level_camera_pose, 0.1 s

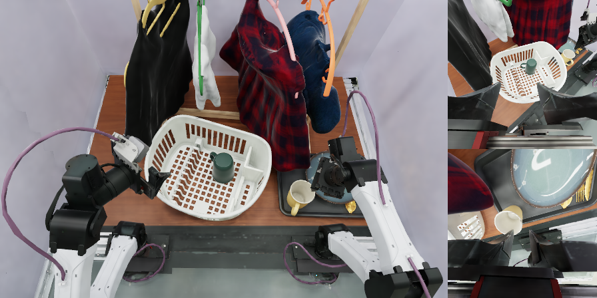R 314 814 307, 5 94 34, 94 7 -34, 38. L -175 640 308, 59 31 75, 79 1 -62, 86. Camera 965, 1 88 48, 100 -1 0
R579704327505594534594507466038 L456660327559531575579501438086

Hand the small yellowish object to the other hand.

R578706326505594534594508465037 L456660327559532575579501438087
